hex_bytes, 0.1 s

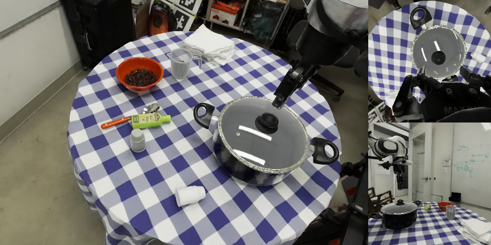R 256 332 335, 1 100 1, -71 1 -70, 83. Camera 570, 7 80 60, 100 -9 0

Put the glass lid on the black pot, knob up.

8048007FF80080080000F
